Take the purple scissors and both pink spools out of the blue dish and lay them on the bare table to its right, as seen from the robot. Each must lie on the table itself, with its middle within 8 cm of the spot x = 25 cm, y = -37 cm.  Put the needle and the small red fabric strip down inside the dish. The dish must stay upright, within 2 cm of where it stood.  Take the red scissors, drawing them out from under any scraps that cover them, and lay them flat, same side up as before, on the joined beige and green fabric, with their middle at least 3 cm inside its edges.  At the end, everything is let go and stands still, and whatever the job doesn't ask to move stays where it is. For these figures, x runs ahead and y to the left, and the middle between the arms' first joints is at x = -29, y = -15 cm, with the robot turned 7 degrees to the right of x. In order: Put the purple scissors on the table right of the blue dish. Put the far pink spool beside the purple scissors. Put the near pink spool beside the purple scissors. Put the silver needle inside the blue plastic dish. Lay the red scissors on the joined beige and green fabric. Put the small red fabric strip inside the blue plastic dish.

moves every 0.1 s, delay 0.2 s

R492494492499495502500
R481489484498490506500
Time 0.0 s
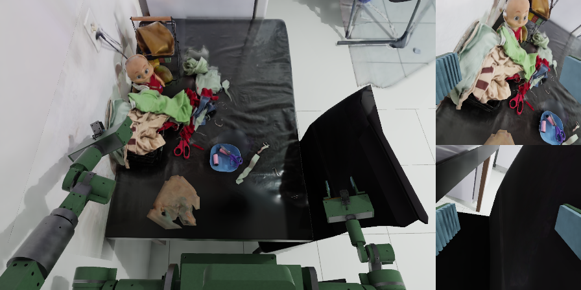C565 R620769341503533594594467509086e646784203 L425692356500561579589463528086e428601230

R470480473497483509500
R461473464497478511500
R461469460496477511495
R461467459495476512495
R464465459494477511500
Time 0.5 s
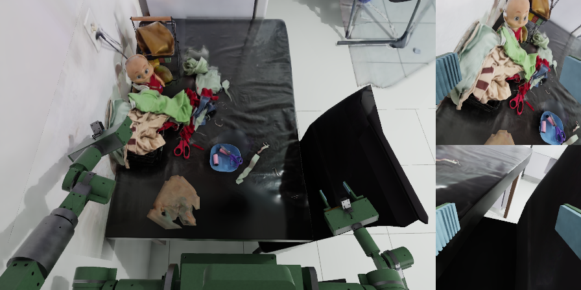C565 R606758329472535590591481536085e667768201 L425692356500561579589463528086e428601230

R467463460493478510500e548430506
R471457463491478509495e542432517
R476453465489480507495
R487454485484487497500
R497454504480493488500
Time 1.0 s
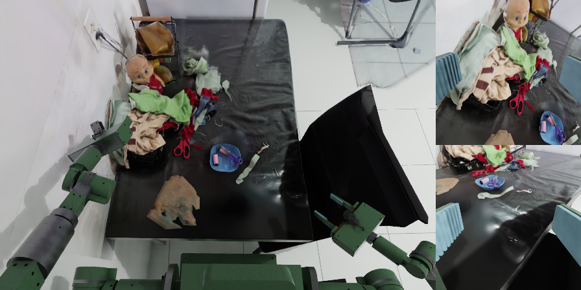C565 R588735308432535565570504571079e695729208 L425692356500561579589463528086e428601230

R496476527483500480495
R493498544484506475495
R482514549486506475500
R472524548487505478500
R465529543489503481495
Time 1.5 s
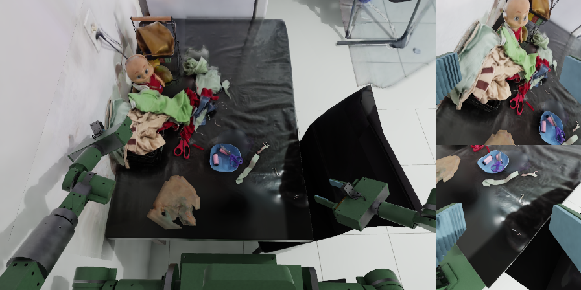C565 R584722320447570547572508569075e699668252 L425692356500561579589463528086e428601230

R461531539490502484495e413454580
R458532536490501487500
R455532532490501489500
R453531530491501491495
R451532528492499492495
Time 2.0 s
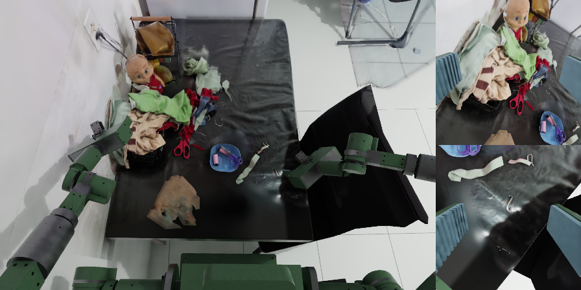C565 R564736343474590534576498565071e657637296 L425692356500561579589463528086e428601230

R450532526492498493500
R449531524492498494500
R448530521492498495495
R448530520492498496495
R454527517494498498500
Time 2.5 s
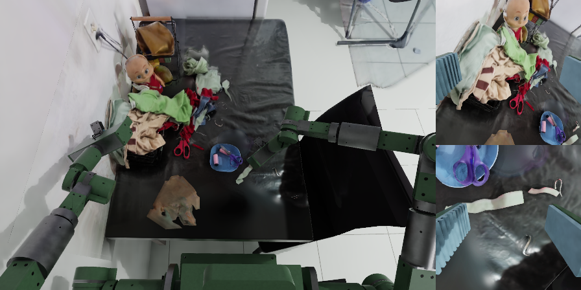C565 R537751359486597521574496567066e621647321 L425692356500561579589463528086e428601230

R461523514495498498500
R472516508496498498500
R481512505497499500500e481521506
R492506502e493512504
R499503499
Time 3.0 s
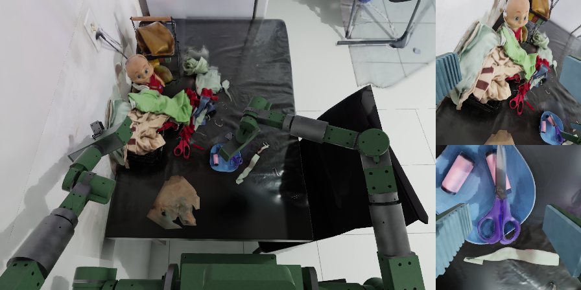C565 R516761367490599512571499570063e598663329 L425692356500561579589463528086e428601230

hold
hold
hold
R497511500499500500481
R493521500499500500481
R495522499500500500493
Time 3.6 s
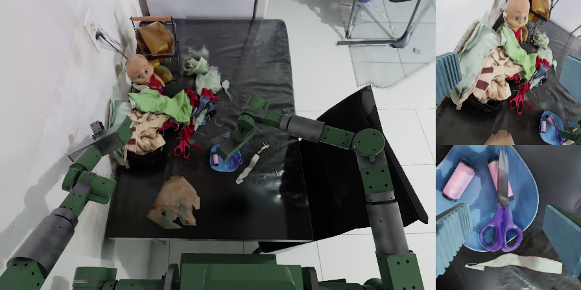C565 R515763367490599511571500570057e596666330 L425692356500561579589463528086e428601230

R498519500
R500510500500500500460
R500503499499500500460
R500500500500500500472
R501500501500500500480
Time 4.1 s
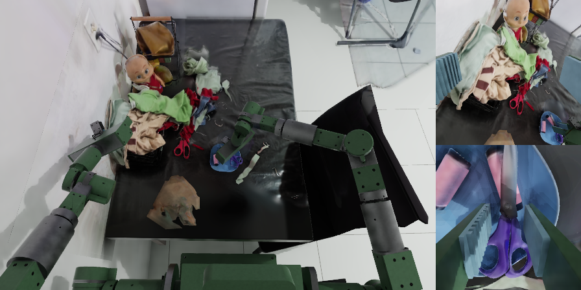C565 R514771367490599511571500570025e594671331 L425692356500561579589463528086e428601230

R501501500500500499480
R500500500500500500480
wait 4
R501488500
R501476500
R518477505500500499490
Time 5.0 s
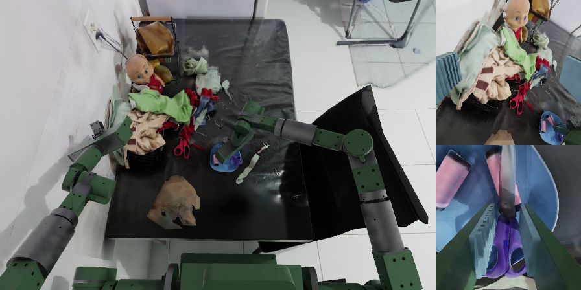C565 R513771367490599510571500570021e595670331 L425692356500561579589463528086e428601230

R536481510
R550490514499501499490
R557498516498501499490
R559501516498501498490
R560500516
